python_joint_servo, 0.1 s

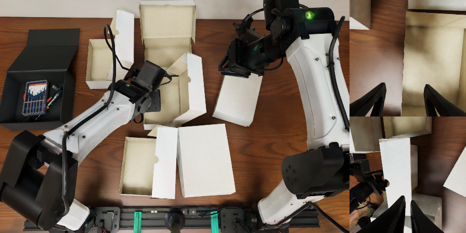R joints 5 109 112 -80 -31 10, 390 -130 252, 13 53 -84, 4 -85 -52, 4. L joints -29 101 67 -36 -9 -31, 358 93 86, 37 0 -93, 5 -100 2, 45. Camera 66 13 790, 33 -3 -94, 1 -100 3
right.servo_j([0.080, 1.898, 1.950, -1.394, -0.548, 0.178])
right.gripper.move(0.004)
left.servo_j([-0.508, 1.770, 1.162, -0.630, -0.164, -0.547])
left.gripper.move(0.045)

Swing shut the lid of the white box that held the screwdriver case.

right.gripper.move(0.003)
left.servo_j([-0.500, 1.854, 1.125, -0.563, -0.155, -0.531])
left.gripper.move(0.044)
